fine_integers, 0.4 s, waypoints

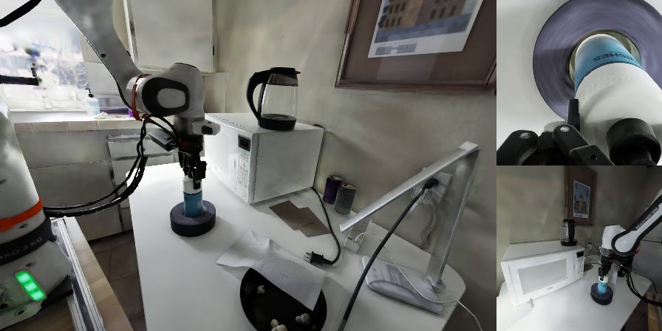R 390 -6 157, 0 0 -100, 11 99 0, 59. Camera 72 -521 460, 70 61 -37, 67 -74 6
39012,-569,15720,1665,31347,74,5911

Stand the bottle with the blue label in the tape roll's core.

38838,-413,15524,1674,31460,88,8808
